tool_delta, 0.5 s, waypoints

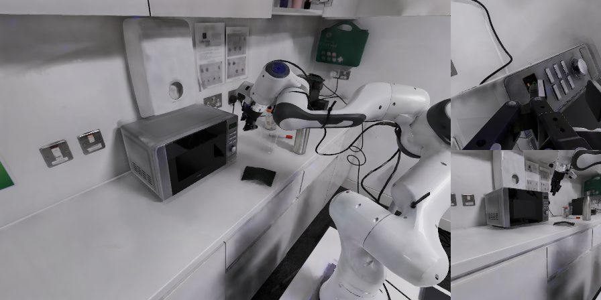R 83 386 883, -22 77 60, 19 64 -75, 44. Camera 626, 0 51 86, 100 0 0

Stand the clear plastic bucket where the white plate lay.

R567479526477511519501
